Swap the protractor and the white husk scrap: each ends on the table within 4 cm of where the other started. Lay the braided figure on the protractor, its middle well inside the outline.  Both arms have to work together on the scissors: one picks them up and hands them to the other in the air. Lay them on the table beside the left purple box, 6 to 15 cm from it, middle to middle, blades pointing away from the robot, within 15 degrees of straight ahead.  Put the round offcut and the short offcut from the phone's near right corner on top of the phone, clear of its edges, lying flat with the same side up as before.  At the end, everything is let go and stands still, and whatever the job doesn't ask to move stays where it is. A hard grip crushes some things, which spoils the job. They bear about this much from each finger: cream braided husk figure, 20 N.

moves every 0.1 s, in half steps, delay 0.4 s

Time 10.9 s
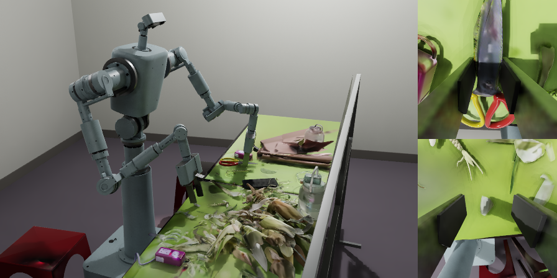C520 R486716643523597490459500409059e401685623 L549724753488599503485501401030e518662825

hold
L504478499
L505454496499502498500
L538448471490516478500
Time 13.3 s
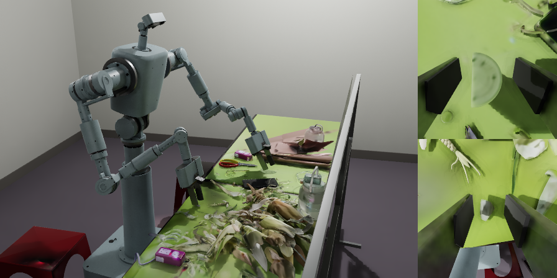C520 R487721643524596488452501412039e399686624 L579718730542586470441501419067e514664833

hold
hold
hold
L500502500
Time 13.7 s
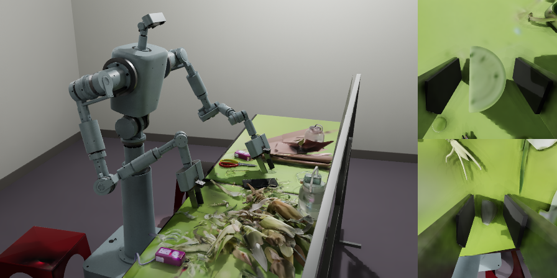C520 R487725643524596488452501412037e397686625 L578723731541586470440501420067e511666832

L500504500
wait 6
R500500500500502500481 L500502500500500500477
R500500500500502500481 L500502500500500500477
R500500500500500500493 L501502502500500500493
L498502501500500500495
L498500501500500500495
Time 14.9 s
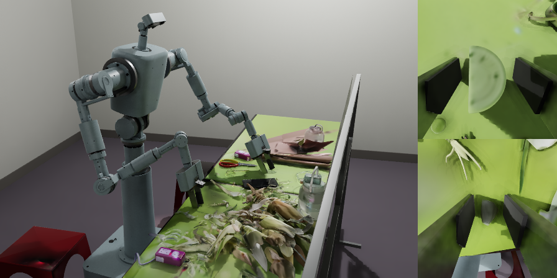C520 R487725643524596488452501412037e397686625 L578723731541586470440501420067e511666832

L500500500500500500495
R499500503501500502506 L500500500500500500505
hold
hold
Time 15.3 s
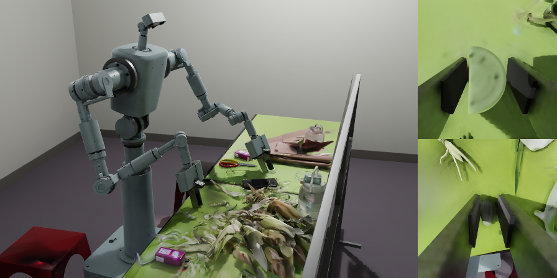C520 R487725642524596487451500413022e397686624 L578723730541586470440500420049e511666832

hold
hold
R503478501 L501488502
R503456503 L500474500
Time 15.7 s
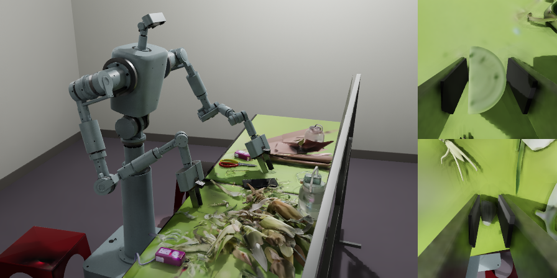C520 R487725642523596487451500413022e397686624 L578723730541586470440500420049e511666832

R521426522 L502458506
R539404537501498497500 L502444512
R570418562500488489500 L505430524499502498500
R585446581500478487500 L505422532499504498500
R590472593499472485500 L508428550500522500500
R595490595500468483500 L508438563500536500500
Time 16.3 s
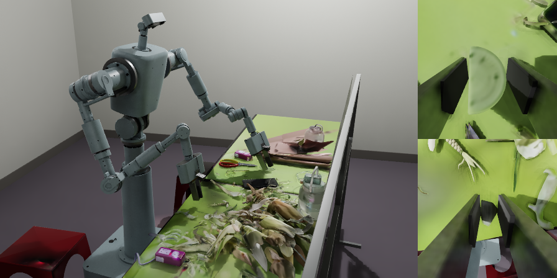C520 R487717645521597487451499413022e404685626 L577719731540587470440501420049e512665833

R592498594500466483500 L509454571499542498500e508444597
R591500592498468484500 L508468574500548500500e504438597
R591498592498468484500 L508474569500546500500
R591496596500466483500 L510476569500544500500
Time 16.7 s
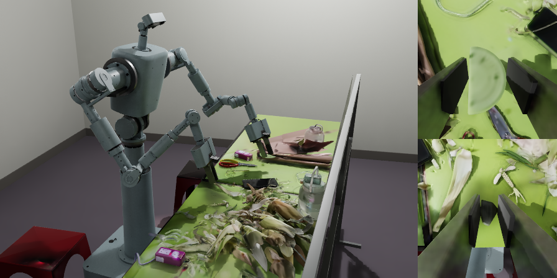C520 R507704663534594492467504406022e422681634 L578703740536587465431500428049e517657844

R590498593499468485500 L509482559500536500500
R590498593499468485500 L509484548499530498500
R593496596500468483500 L505488532500522500500
R591498592498468484500 L504492522500512500500
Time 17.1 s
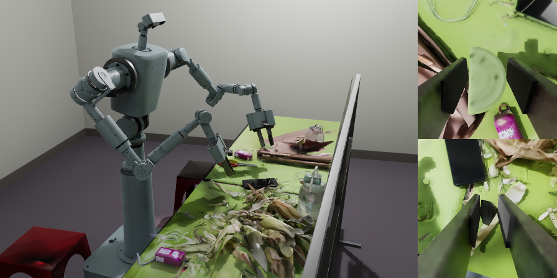C520 R528704683547588502493506400022e431677639 L579696754521586454409500458049e518644862

R592498594498468484500 L502496510
R590496593498468484500
R585524586500474487500
R580548579499482492500
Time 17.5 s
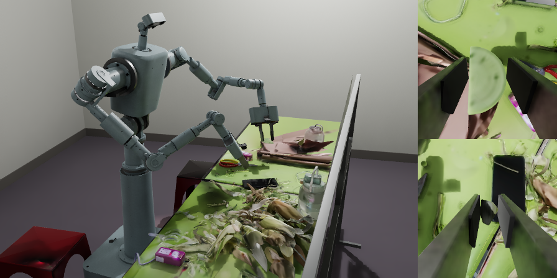C520 R546704701555583513515506401022e439672644 L580693762512586451403500477049e519636870

R555564556499492496500
R528578535
R513562517
R500540504
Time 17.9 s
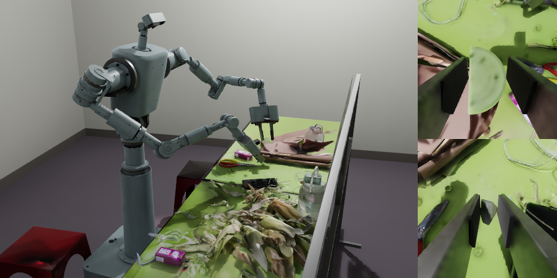C520 R568707723560575527539501408022e451661653 L580693763511586450402500479049e519635871

R498518501
R498504501
hold
hold
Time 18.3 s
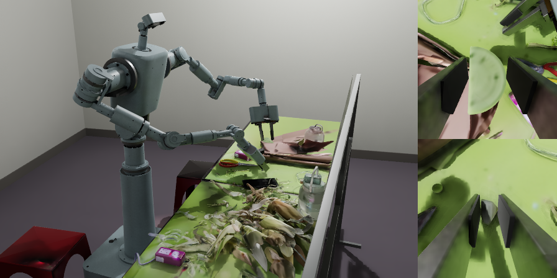C520 R574721729560575527541500409022e454656661 L580693763511586450402500479049e519635871

R500500500500500500515
R500500500500498500515
hold
hold
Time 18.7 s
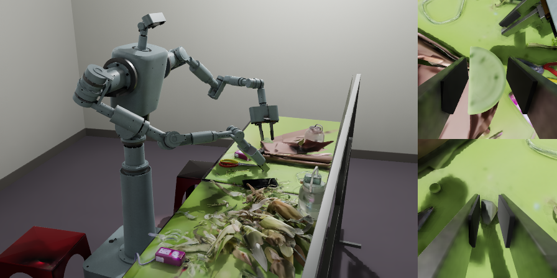C520 R574721729560575528541500409022e454656661 L580693763511586450402500479049e519635871

R499476498
R499454498
R482430475498502507500
R466414449495504515500
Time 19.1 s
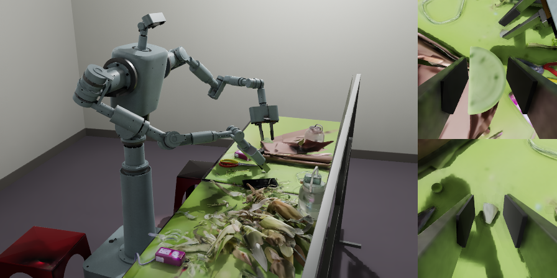C520 R574721730560575528542500409037e454656661 L580693763511586450402500479049e519635871

R452432422494504517500
R438458401492504520500e486524456
R433482393491504521507e480528458
R427496395493504522507
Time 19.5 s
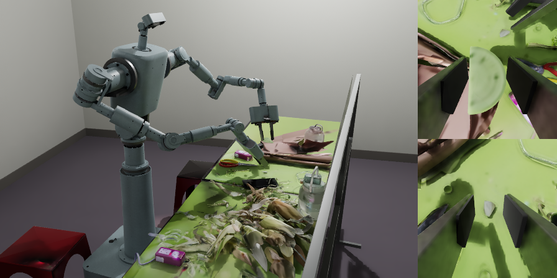C520 R571713728557577527542501409037e454656659 L580693763511586450402500479049e519635871

R426500393493504522506
R428502392491504522500
R428500390491504522505
R428500392491504522500
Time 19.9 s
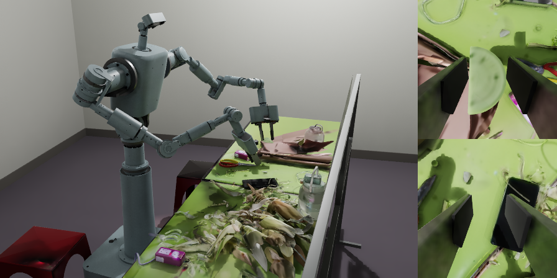C520 R556702705544588519538501407043e453660647 L580693763511586450402500479049e519635871

R428500390491504522505e481514465
R426500391491504522500e478514470
R425506395493506522505
R430510396493504522500
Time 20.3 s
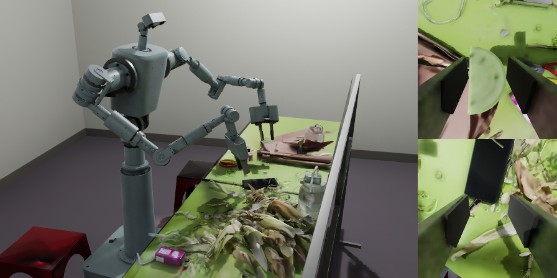C520 R541702684530595513535502406051e450663637 L580693763511586450402500479049e519635871

R439540410494502517500
R451564426495502510500
R463556452496502508500e460524489
R478542470498500505500e473518501
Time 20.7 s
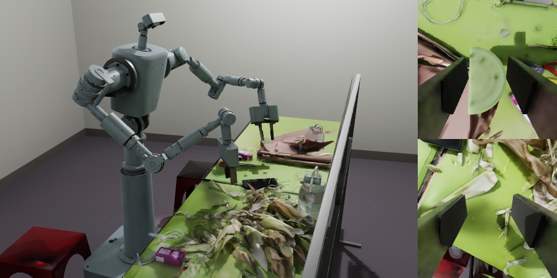C520 R522703658511599504530501405059e445667627 L580692763511586450402500479049e519635871

R490522491
R496506500
hold
hold
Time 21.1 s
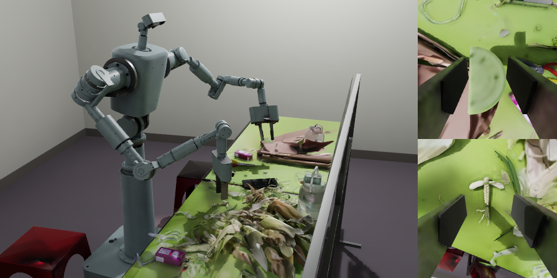C520 R513714644503600500528499404059e438671620 L580692763511586450402500479049e519635871

R501524502503498501465
R500548504503498501465
R496546501501500502482
R496538501
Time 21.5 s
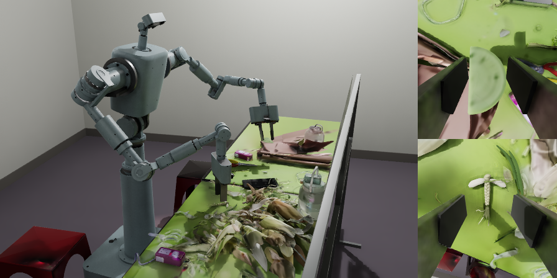C520 R512715644502600500529500404059e437672621 L580692763511586450402500479049e519635871

R498520501500498500483
R498506501500498500484
R498500501500500500495
hold
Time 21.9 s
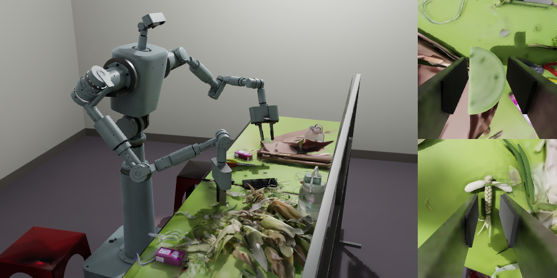C520 R513723644502600502529501404026e434673621 L580692763511586450402500479049e519635871

hold
hold
hold
hold
